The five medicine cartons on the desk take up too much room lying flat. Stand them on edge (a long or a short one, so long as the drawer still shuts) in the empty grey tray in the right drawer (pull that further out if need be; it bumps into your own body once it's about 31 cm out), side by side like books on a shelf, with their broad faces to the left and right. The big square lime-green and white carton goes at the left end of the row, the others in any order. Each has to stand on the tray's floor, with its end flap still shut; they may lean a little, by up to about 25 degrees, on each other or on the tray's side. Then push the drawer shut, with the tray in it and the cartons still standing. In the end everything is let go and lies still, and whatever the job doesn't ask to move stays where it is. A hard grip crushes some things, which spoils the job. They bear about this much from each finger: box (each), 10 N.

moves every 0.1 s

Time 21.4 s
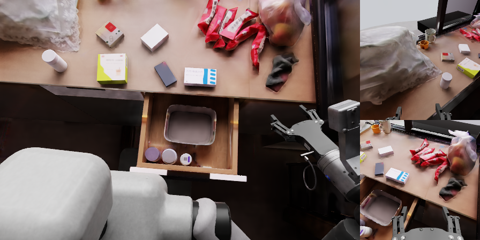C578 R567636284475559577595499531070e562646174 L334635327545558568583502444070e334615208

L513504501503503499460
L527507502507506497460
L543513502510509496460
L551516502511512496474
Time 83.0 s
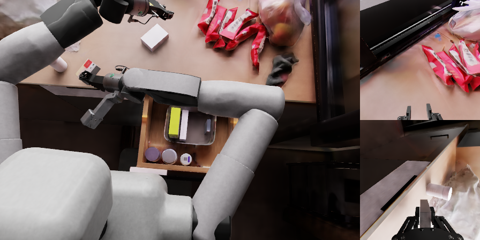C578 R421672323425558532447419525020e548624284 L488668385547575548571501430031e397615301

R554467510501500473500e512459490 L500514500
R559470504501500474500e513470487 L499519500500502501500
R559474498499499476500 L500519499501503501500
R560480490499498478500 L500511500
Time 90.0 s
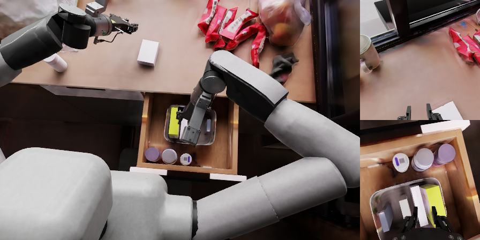C578 R501689289468591475411479539027e574605252 L456669374534575557585502447031e367619292

R472482527495529516500 L499495503
R473485527494529513500e506515495 L499495503
R475488527492530510500e505515497 L499495503
R476490526491531509500 L498496503
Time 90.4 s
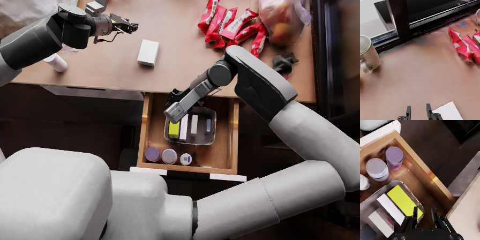C578 R489682301443581487442471576027e577609250 L457669374534575557585502447031e367619292

R480493526492532507500 L498497502
R481494526492532505500 L499498501
R482494524493531504500 L499498501
R483495524495531503500e502511499
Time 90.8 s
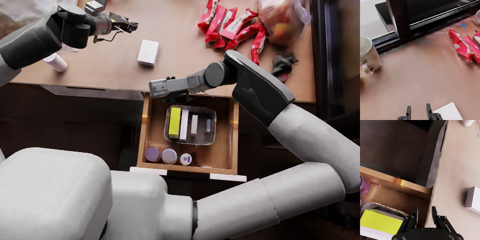C578 R482680313436576509488478597027e577610250 L456668374534574558585502447031e367619292

R485496522496530502500e503513500
R485497519497530503500
R487498516498527503500
R488499514499525503500
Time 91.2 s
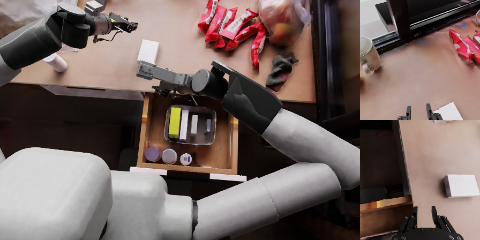C578 R477678323443574535533482593027e577614251 L456668374534574558585502447031e367619292

R489500513501523503500
R489501511501520502500e495514514
R490501510502520503500e494516516
R489501509503520504500
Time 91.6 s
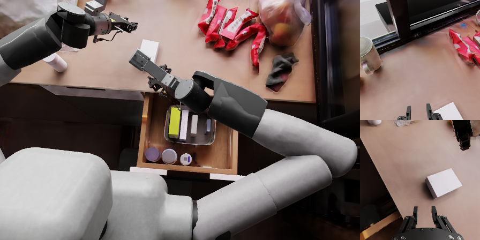C578 R475677330455570555563481575027e575618257 L456668374534574558585502447031e367619292

R489502507503520505500
R489500509503520506500
R489502510504522507500
R488502511506524507500e474525533
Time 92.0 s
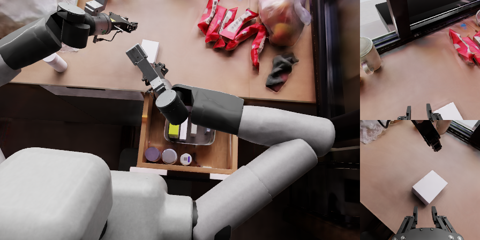C578 R473676337472562574587483547027e568623267 L456668374534574558585502447031e367619292

R487504507505522508500e470529533
R486505506505521510500
R490505507505520508500
R489505506504517507500
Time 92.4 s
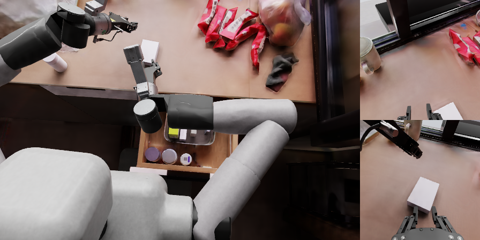C578 R470678340490554584599494516027e554628279 L456668374534574558585502447031e367619292

R491504506504514506500
R498492513508513503500
R498490512508510501500
R497495507505508502500e455465505
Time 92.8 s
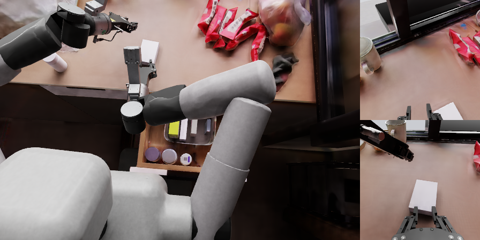C578 R468679343502549587600501496027e534604288 L456668374534574558585502447031e367619292

R498497504503504500500
R498497502
hold
hold
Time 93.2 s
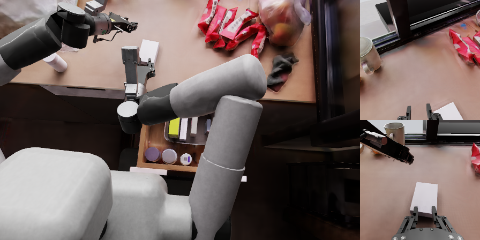C578 R468678343504547588600501495027e528600288 L456668374534574558585502447031e367619292

hold
R501501501500501500540
R500501502500502500540
R499502502500504500531e483492501
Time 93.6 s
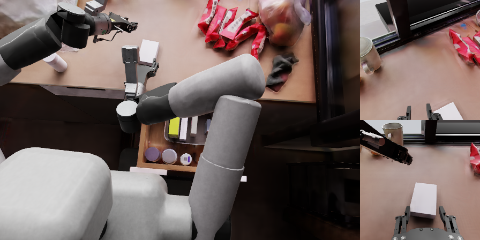C578 R468678344507547588600501492062e527600288 L456668374534574558585502447031e367619292

R498503502500505500512e478491501
R497500504501505500500
R498501504501505500500
R498502505501505500500
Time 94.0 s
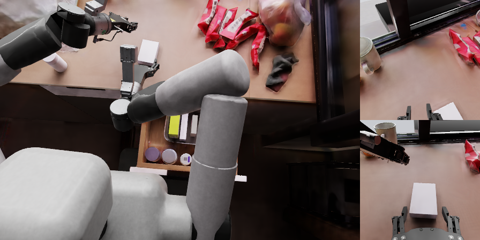C578 R468680345513547587599502484070e519597289 L456668374534574558585502447031e367619292

R499503505500505500500
R500507509500503500500
R501511511
R502516511
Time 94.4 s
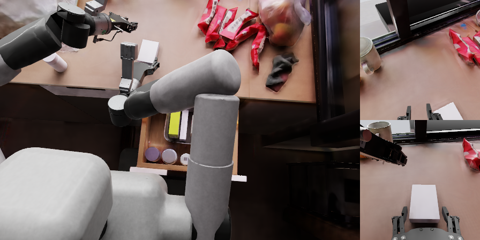C578 R468683349517547587598502480070e516599290 L456668374534574558585502447031e367619292

R502518511e504522507
R502515508e505521506
R503514504
R501507502
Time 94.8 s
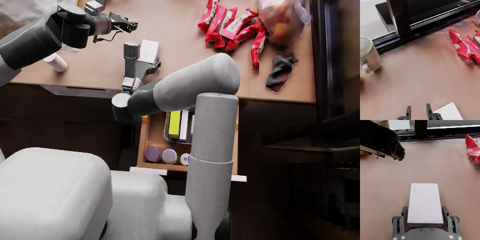C578 R468688352517547587598502480070e517605291 L456668374534574558585502447031e367619292

R500503501
hold
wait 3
R500500500500501500495
R500500500500501500495
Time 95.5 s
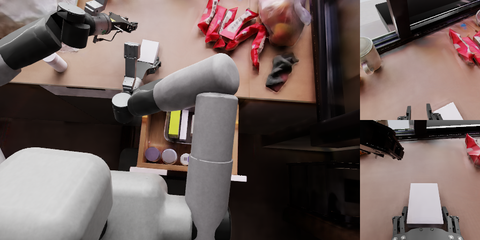C578 R469688352517547587598502480067e517605292 L456668374534574558585502447031e367619292

R499500500500500500494
R500500500500500500494
R500500500500500500494
R500499500500500500494
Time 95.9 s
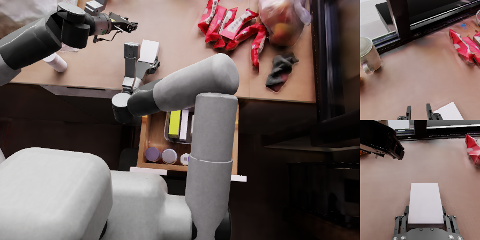C578 R468688352517547587598502480060e517606292 L456668374534574558585502447031e367619292

hold
Re503504501
Re504504501
R501500499
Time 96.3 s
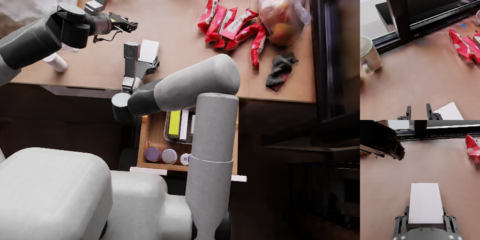C578 R468688352517547587598502480059e517606292 L456668374534574558585502447031e367619292

R500491500
R500483501
R500477501
R501477501
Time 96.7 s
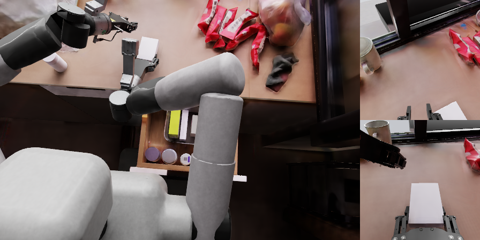C578 R468682352517547586598501480059e519603291 L456668374534574558585502447031e367619292

R500485501
R500494501
hold
hold
hold
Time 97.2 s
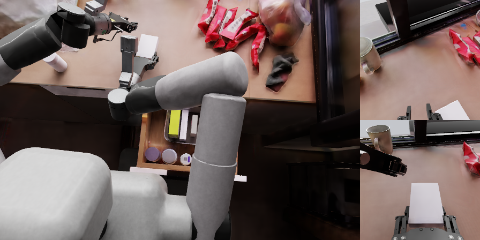C578 R468679352517547587598502480059e521600289 L456668374534574558585502447031e367619292

R506499502498494499500
R512499504497487499500
R527494508496483499500
R536492509495480498500
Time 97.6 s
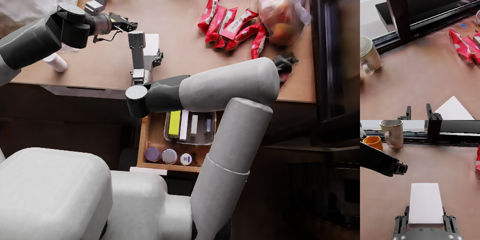C578 R473679354498552586600499503059e537598283 L456668374534574558585502447031e367619292

R548485510496480499500e588501452
R556480509497481499500e589513439
R566477506500487500500
R569473504503490500500
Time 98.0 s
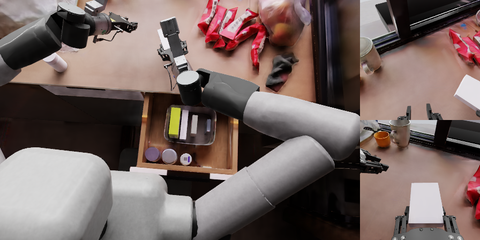C578 R493672356475555580595496532059e568602260 L456668374534574558585502447031e367619292

R568472499507492498500e552538426
R569469497511495498500e544553424
R566473489514498498500
R562475483516498495500
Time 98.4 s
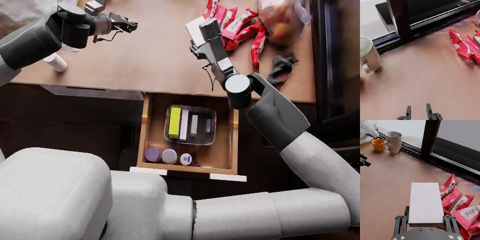C578 R519660353470542586590483540059e583618230 L456668374534574558585502447031e367619292

R555476477518497493500
R553475474521498492500
R545477468523497489500
R541478464524496486500e482518438
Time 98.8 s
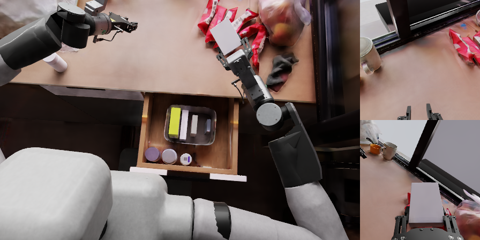C578 R537648342468517593581455536059e580637203 L456668374534574558585502447031e367619292

R533483460523495483500e481500446
R526493457521494479500
R517496457520493477500
R510495459520492476500e485492471
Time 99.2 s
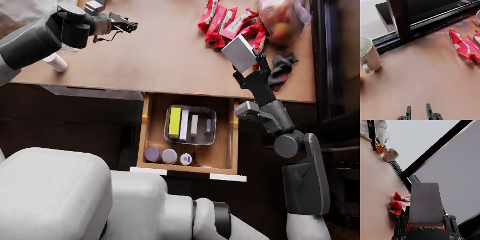C578 R544642324458496591557421523059e573638185 L456668374534574558585502447031e367619292

R500497461518490475500e490485479
R494505463514489473500
R489507467513487474500
R485509470512486474500
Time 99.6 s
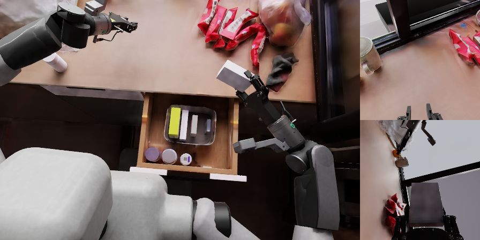C578 R540643309440496580518402509059e570634180 L456668374534574558585502447031e367619292

R482513474511485475500e502489500
R480516476510484475500
R479518480509482476500
R480515484510481478500e509503514
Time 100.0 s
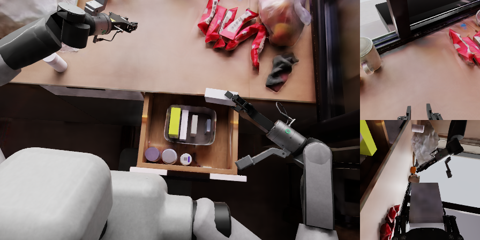C578 R531651299423511563480402493059e571634181 L456668374534574558585502447031e367619292

R481517487510480479500e513496520
R481521487508479479500
R483522490509478479500
R484521492511476479500e517486530
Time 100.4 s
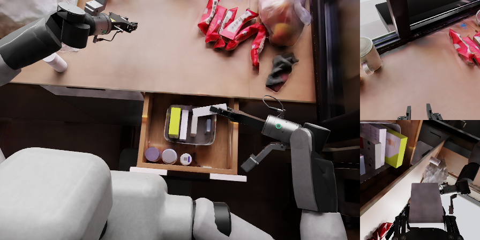C578 R524660294413531539456416469059e576633190 L456668374534574558585502447031e367619292

R487521493511475480500e517478533
R488525492510475479500
R490523494511476479500
R491520495513475480500
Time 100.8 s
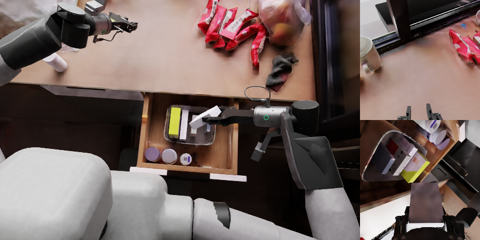C578 R521670291417554516449439439059e582627203 L456668374534574558585502447031e367619292

R493518496514474481500
R494517497514475481500
R495514499516476481500
R496512499517475481500
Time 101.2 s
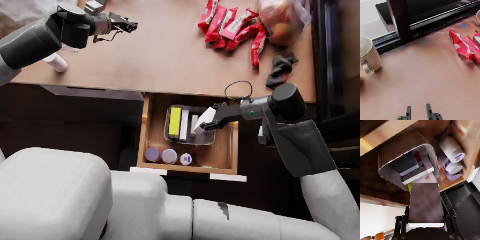C578 R520678290433574503463470412059e584626212 L456668374534574558585502447031e367619292

R497510500516477482500
R497508500516479483500
R498505500513483487500
R497502500510486490500
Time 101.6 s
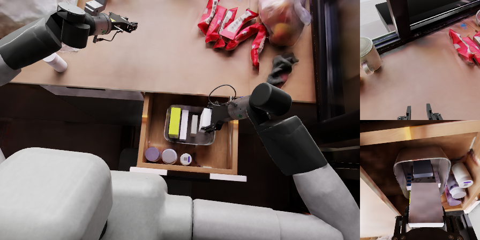C578 R519681291450587504485496401059e584625216 L456668374534574558585502447031e367619292

R499501501506492495500
R498502498501497499500
R500502499
hold
